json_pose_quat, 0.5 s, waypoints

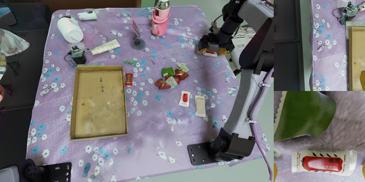R 455 -455 24, -2 0 -100, -21 -98 0, 92. L 275 347 319, 49 -1 -87, -2 -100 0, 93. Camera 29 12 559, 41 -10 -90, -13 -99 5
{"right": {"position": [0.455, -0.455, 0.024], "rotation": [0.001, -0.995, 0.103, 0.012], "gripper": 0.092}, "left": {"position": [0.275, 0.347, 0.319], "rotation": [0.005, 0.967, -0.010, 0.255], "gripper": 0.093}}

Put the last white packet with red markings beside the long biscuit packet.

{"right": {"position": [0.456, -0.457, 0.007], "rotation": [-0.001, -0.993, 0.117, 0.008], "gripper": 0.088}}
